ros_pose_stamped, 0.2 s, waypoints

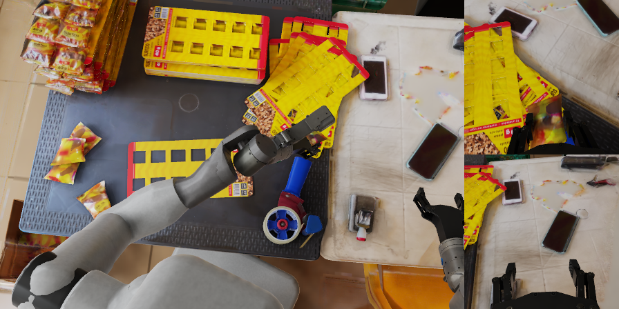R 466 -327 218, 79 21 -58, 27 -96 2, 72. L 505 -31 115, 59 -39 -71, -55 -83 0, 42. Camera 127 7 1142, 24 11 -96, 43 -90 0
right_pose: {position: {x: 0.4655, y: -0.3274, z: 0.2176}, orientation: {x: -0.879, y: -0.127, z: -0.457, w: 0.054}}
right_gripper: {position: 0.0724}
left_pose: {position: {x: 0.5047, y: -0.0306, z: 0.1150}, orientation: {x: 0.884, y: -0.267, z: 0.368, w: 0.108}}
left_gripper: {position: 0.0417}

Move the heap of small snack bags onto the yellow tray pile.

left_pose: {position: {x: 0.5066, y: -0.0611, z: 0.1138}, orientation: {x: 0.875, y: -0.297, z: 0.364, w: 0.121}}
left_gripper: {position: 0.0374}
